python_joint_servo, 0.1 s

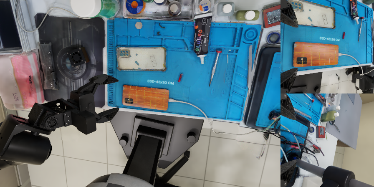R joints 4 -8 -46 -130 31 47 92, 378 -442 171, 75 31 -58, 40 -92 2, 92. L joints 9 52 -22 -147 -3 57 -54, 263 99 59, 10 -58 -81, -99 -14 -2, 92. Camera 527 -64 733, -34 13 -93, 15 -97 -19
right.servo_j([0.070, -0.145, -0.807, -2.271, 0.536, 0.821, 1.610])
right.gripper.move(0.092)
left.servo_j([0.156, 0.911, -0.379, -2.563, -0.059, 0.995, -0.944])
left.gripper.move(0.092)

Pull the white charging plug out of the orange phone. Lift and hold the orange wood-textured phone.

left.servo_j([0.142, 0.931, -0.456, -2.562, -0.069, 0.993, -0.918])
